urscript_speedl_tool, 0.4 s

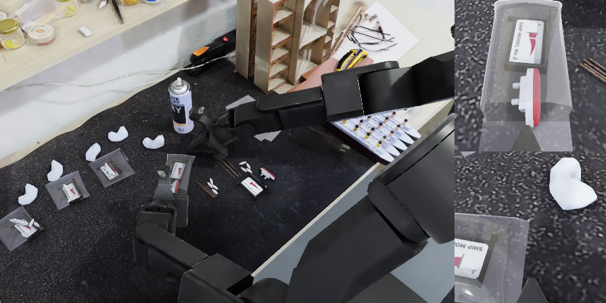R -91 900 796, -80 60 0, 0 0 100, 0. L -131 902 644, 7 57 82, 100 0 -9, 0. Camera 920, 0 75 66, 100 0 0

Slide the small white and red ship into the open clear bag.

speedl(in_tool([0.000, 0.000, 0.000, 0.00, 0.00, 0.00]), a=5) # right
rq_move(255) # right
speedl(in_tool([0.009, 0.005, 0.007, 0.00, 0.00, 0.00]), a=5) # left
rq_move(255) # left
